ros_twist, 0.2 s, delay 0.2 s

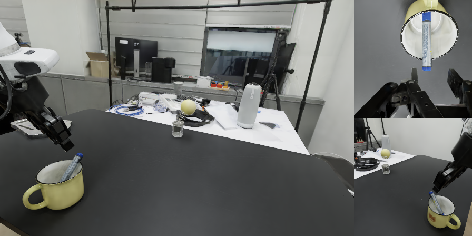R 333 81 158, 37 -6 -93, 17 99 0, 46. Camera 98 -301 370, 87 35 -34, 39 -92 6

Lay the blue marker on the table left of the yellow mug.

twist: {linear: {x: 0.002, y: -0.001, z: 0.001}, angular: {x: 0.00, y: 0.00, z: 0.00}}
gripper: {position: 0.046}
